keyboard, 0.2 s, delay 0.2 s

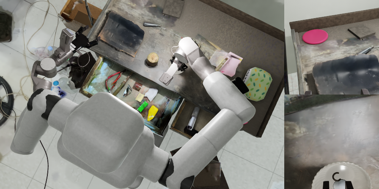R 182 1208 325, 1 100 0, -77 1 63, 22. L -228 1096 457, 66 29 70, 72 2 -69, 70. Camera 1259, 0 99 15, 100 0 0

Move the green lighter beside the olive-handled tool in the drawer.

R> a38 f5 s41 z9
